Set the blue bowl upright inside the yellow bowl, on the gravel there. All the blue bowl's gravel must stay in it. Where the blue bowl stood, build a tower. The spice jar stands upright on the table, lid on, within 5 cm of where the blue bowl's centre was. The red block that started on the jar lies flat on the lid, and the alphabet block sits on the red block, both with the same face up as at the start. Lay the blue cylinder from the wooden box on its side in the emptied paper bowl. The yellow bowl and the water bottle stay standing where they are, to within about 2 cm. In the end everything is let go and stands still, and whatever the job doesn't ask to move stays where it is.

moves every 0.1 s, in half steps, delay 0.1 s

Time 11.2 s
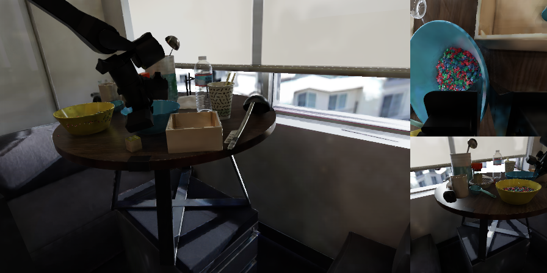C522 R460549408516589542515540410002

R490436503508500501499
R482418508508500501499
R475426510
R471440509
R481470506
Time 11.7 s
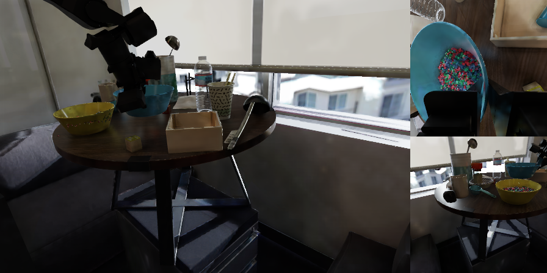C522 R457536409515588546514544411002

R494486504
R502496501
R502496501
R501496503
hold
R501496503
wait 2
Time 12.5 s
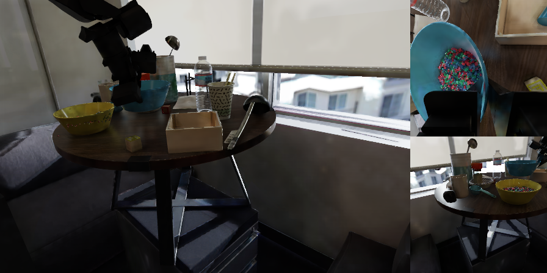C522 R455532410515588546514544411002

hold
hold
R482490504500494500499
R468480508500488500499
R441470515501476498499
R424470517500470500499
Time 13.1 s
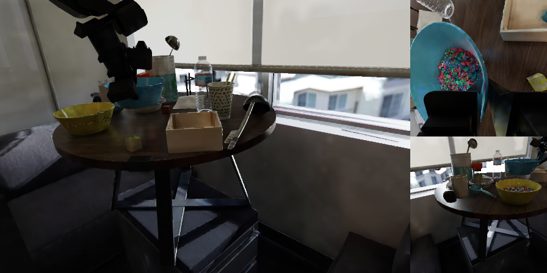C522 R450529411513587547519544412002

R398480523500460500499
R381490525500454500499
R388508524500456500499
R401520522500462500499
R429542515500474500499
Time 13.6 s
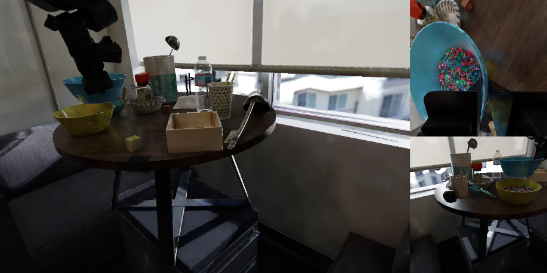C522 R425527416496587549548545424002

R449558512500480500499
R477560505500490500499
R489556502
R497538501
R499524502
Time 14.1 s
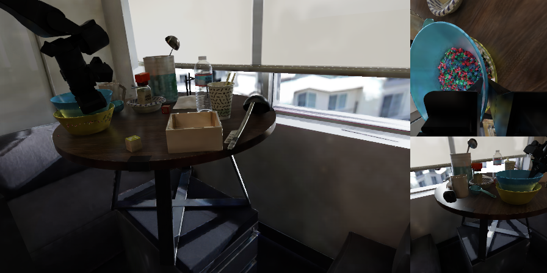C522 R416538418490587548556545431002

R500512500
R498506499
R499504497
R499506497
R499506497
R499504497
R497504497
R499506497
R498504499
hold
R498504499
R497502501500500500514
R495500502500500500514
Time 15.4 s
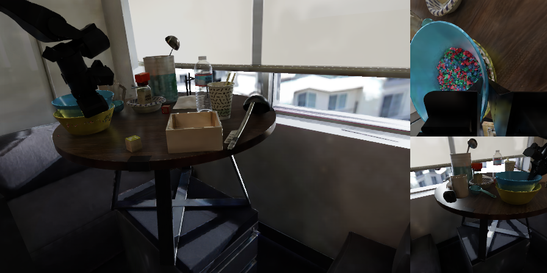C522 R416541419491586550557546431003

R497494497497500501514
R500488494
R502478488
R502472488
R505464480501500498506
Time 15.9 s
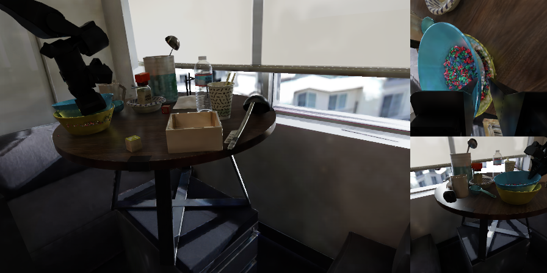C522 R416538417490587548556545430017

R504456476501500498506
R507442475501498496507
R509434476503498497500
R518444515505492485513
R524462553509490476511
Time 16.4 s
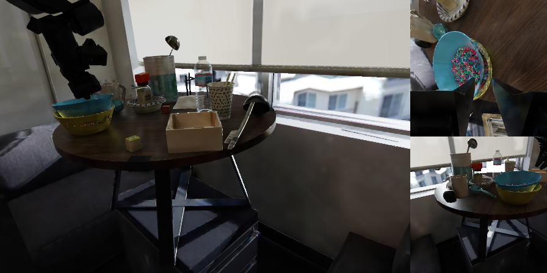C522 R418526412492587549558545432029

R529478597511484464521
R534490620513482458514
R531500632514480454522
R535504634516482455513
R533510633515482457515
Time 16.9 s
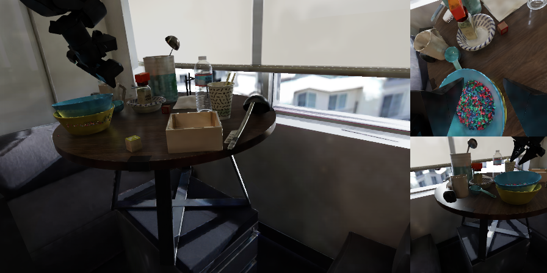C522 R425523438511581558579528446065

R531514634514480456505
R529512623514482460500
R524512611513484464500
R519508577509490474500
R512504551506494483500
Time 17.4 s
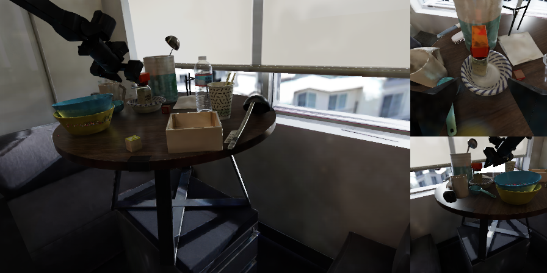C522 R432528468525567570592505462074

R505500523503496492500
R504496508
hold
hold
hold
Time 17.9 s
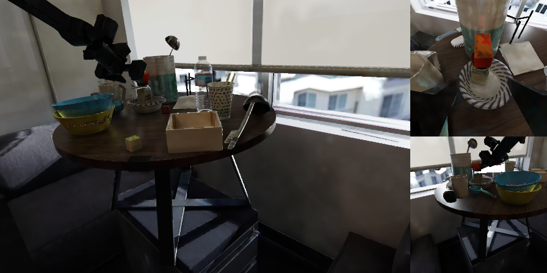C522 R433529473527565571593501464074

hold
R504510514
R510518527
R514534543500500500496
R522540552
R520538550
R517532542
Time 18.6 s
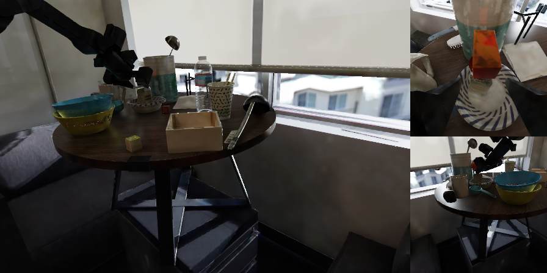C522 R436536482527565571593501464069

R511520527
R505512517
R502504507500502500464
R501500503503500499464
R500500500500500500479
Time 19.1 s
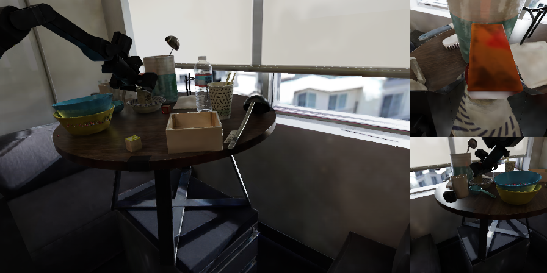C522 R438541487527565571593500464050

R500500500500500500491
R500498500500500500491
R500502500500500500491
R500480500
R500468500
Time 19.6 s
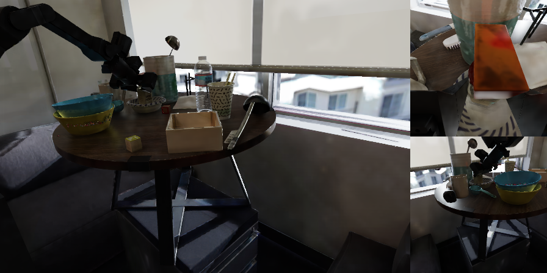C522 R438541487527565571593500464044

R502444501
R501426503
R497432501
R497442501
R500466500
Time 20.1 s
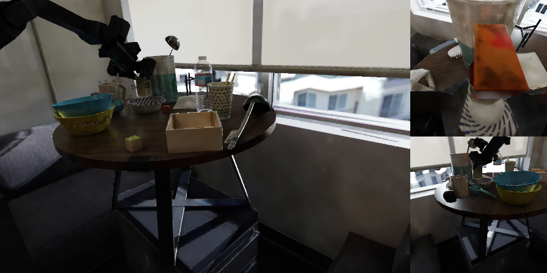C522 R438529487527565571593500464044

R500482500
R499494502
R501496503
hold
R497494501
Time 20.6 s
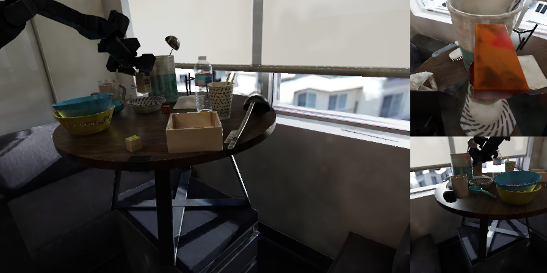C522 R438525487527565571593500464044

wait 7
R506502483
R513500464
R522504438
R522504425500502500490
R532504403
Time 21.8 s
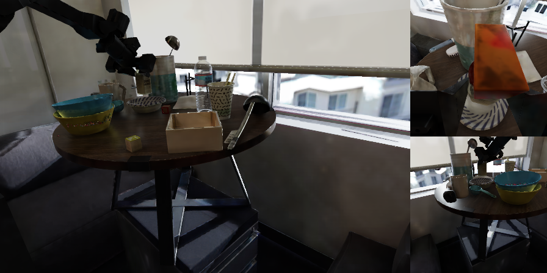C522 R441525478527565571593501463044

R537506390500504500490
R538508382
R537508379
R536510381500502500490
R535510383
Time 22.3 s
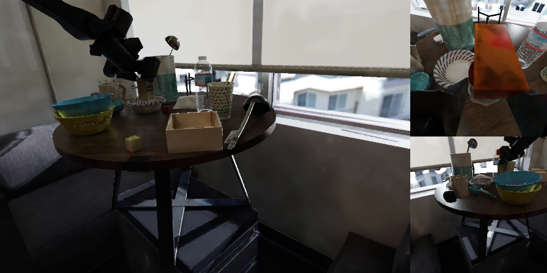C522 R449526453529565571592501461044

R532520397
R527528412500502500490
R521546435
R512558453
R508556471
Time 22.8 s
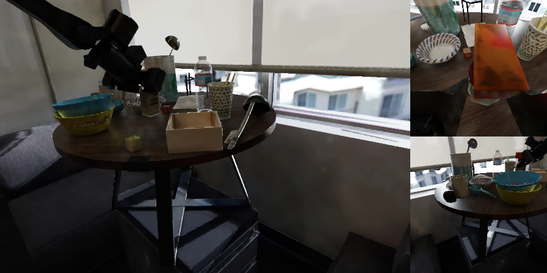C522 R457533428531564570591502459044

R505550480
R503532491
R499522497
R500510500
R500506500
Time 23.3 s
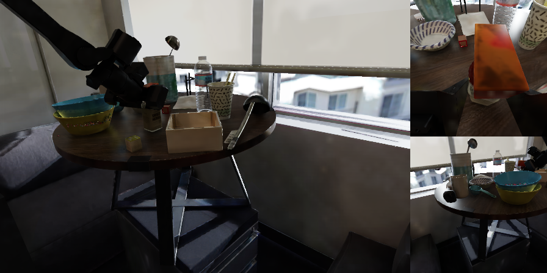C522 R458542424531564571591502459044

hold
hold
R498502499500500500525
R498502499500500500525
R500502500500500500518
